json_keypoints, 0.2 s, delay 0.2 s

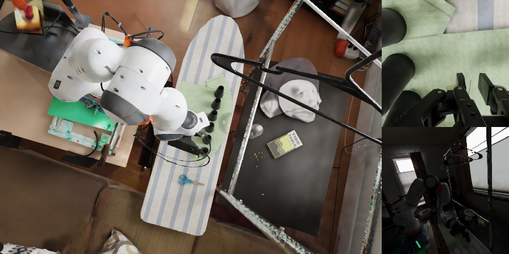R 373 -44 187, 0 1 -100, -100 7 0, 20. Camera 435 -202 1425, -5 15 -99, 95 30 0
{"arm": {"points": [373.5, -44.6, 306.9, 393.2, -44.9, 186.8, 353.0, -42.2, 186.9]}}

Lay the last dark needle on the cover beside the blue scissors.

{"arm": {"points": [369.9, -1.6, 300.8, 391.7, -3.9, 180.7, 346.7, 0.6, 181.0]}}
